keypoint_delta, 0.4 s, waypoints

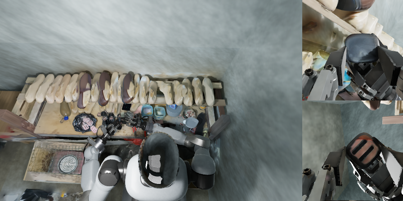R -223 1109 461, -92 -39 11, -40 92 -8, 50. L -234 1108 454, 62 -18 76, 56 -57 -60, 43. Camera 1340, 0 87 49, 100 0 0

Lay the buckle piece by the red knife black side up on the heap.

R501500499505489500495511498 L499499501488512512512488487
